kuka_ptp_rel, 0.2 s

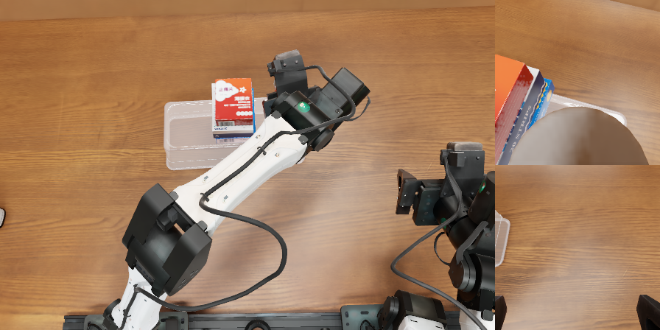R joints -15 40 45 -48 -12 -9, 235 -280 235, 76 0 -65, 0 -100 0, 93. L joints -48 120 108 -54 -39 -56, 413 -45 191, 69 18 -70, 28 -96 2, 28. Camera 30 31 907, 33 -1 -94, -3 -100 0

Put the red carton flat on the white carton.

R: GRIP(93.9)
L: PTP_REL {A1 -0.02, A2 -0.06, A3 -1.09, A4 0.89, A5 0.10, A6 -0.11}
L: GRIP(24.9)
